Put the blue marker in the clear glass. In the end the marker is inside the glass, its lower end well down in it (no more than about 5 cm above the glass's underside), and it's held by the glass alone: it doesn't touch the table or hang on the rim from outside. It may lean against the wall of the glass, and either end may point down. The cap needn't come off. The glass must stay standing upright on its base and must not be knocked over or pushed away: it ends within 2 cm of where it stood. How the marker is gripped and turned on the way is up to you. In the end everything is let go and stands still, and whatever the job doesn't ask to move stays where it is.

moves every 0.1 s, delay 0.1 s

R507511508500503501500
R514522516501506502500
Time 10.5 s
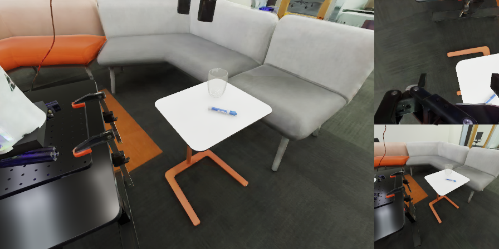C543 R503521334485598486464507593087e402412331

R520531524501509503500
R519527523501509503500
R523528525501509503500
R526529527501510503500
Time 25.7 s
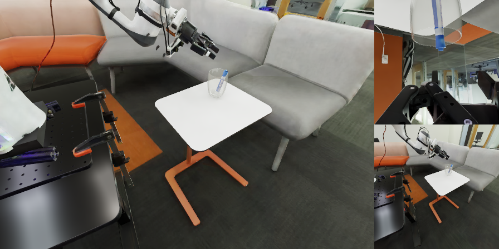C543 R532575439582550472535496594063e391482414

R488500486497502504520
R489500488497501504511
R489499493498501504500
R490498497499500503500
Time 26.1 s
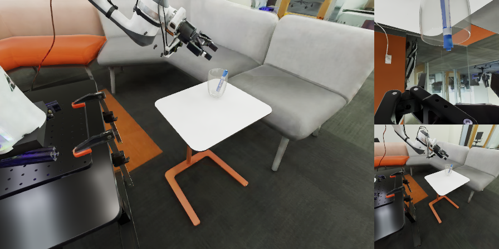C543 R530575436580551470536498593088e390480414

R492498499
R496498500
hold
R502500499
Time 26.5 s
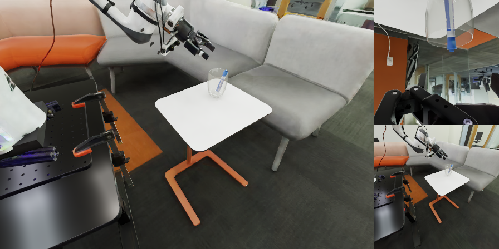C543 R528575436579553470536500593088e389477413

R503501500
R503501500
R503501501
R503501501
R503501501
R503501501
R503501501
R503501501
R503501501
R503501501
R503501501
R503500502
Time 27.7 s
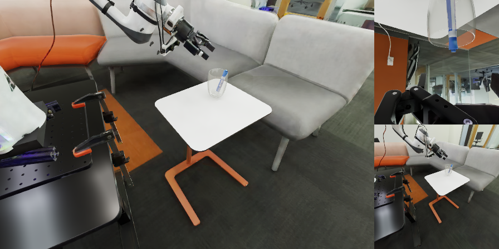C543 R527575435579553469536500593088e389477413

R503500503
R502499503
R501499502
hold
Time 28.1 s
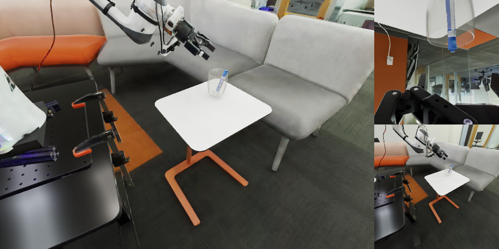C543 R528575435579553469536500593088e389478413

hold
hold
hold
hold
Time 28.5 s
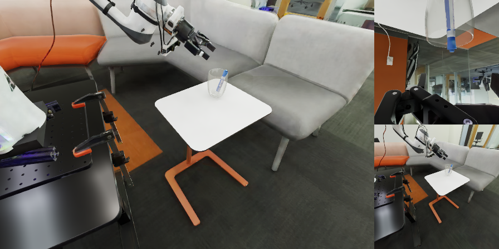C543 R528575436579553470536500593088e390478413

done
